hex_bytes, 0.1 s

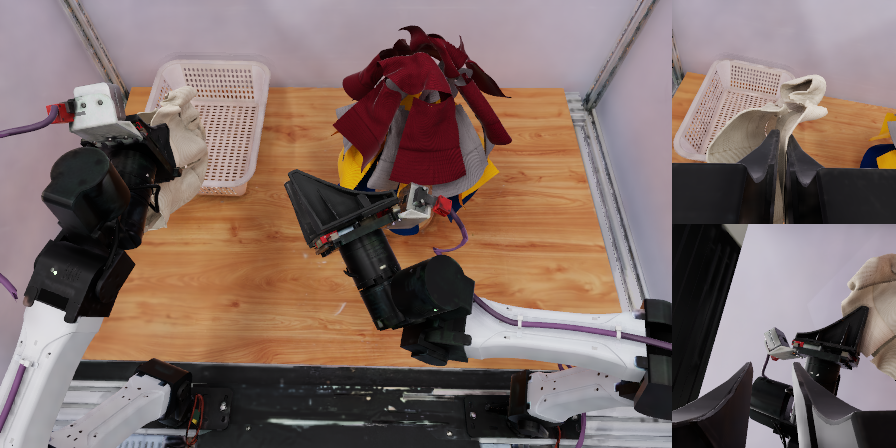R -53 498 341, -43 -37 82, -28 92 27, 30. L -259 542 465, -2 2 100, 98 -18 2, 5. Camera 962, -2 87 50, 100 2 0

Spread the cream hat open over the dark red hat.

7F87FC80D821808884A5B85D812804812817719FFF
